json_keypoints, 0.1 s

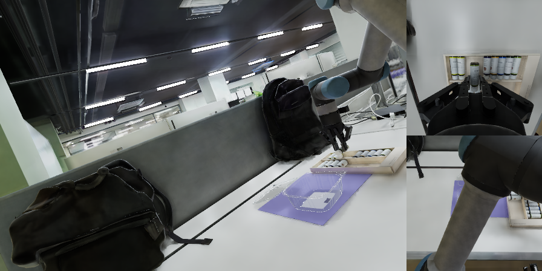R 575 -307 71, -1 3 -100, -100 -1 1, 21. Camera 71 598 381, 86 -51 -5, -49 -79 -37
{"arm": {"points": [576.0, -311.6, 191.2, 595.7, -307.3, 71.2, 554.5, -307.6, 71.5]}}

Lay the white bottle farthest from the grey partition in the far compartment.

{"arm": {"points": [576.0, -315.7, 192.4, 585.6, -312.2, 72.4, 565.6, -312.3, 72.5]}}
